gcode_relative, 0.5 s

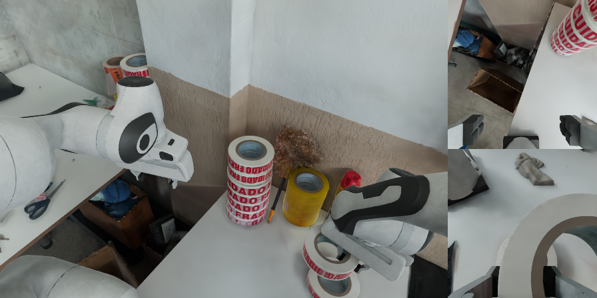R 319 -228 156, -25 15 -96, 48 88 2, 35. L 323 295 318, -1 0 -100, -2 -100 0, 78. Camera -126 -6 873, 73 19 -66, 26 -97 0

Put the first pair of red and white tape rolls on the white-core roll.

T1 G91 G1 X-5.4 Y-17.1 Z-47.3 A0.1 B0.1 C2.2 S0.0
